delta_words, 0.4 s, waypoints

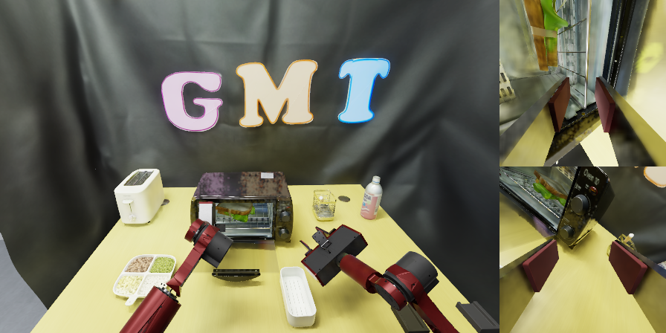R 187 504 579, -28 31 91, 79 -47 40, 58. L -141 548 688, -2 61 79, 1 80 -61, 28. Base. Camera 640, 0 41 91, 100 1 0

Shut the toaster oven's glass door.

R up 1 close 2 L right 30 up 20 near 70 tipaway 0 open 21 B500500500
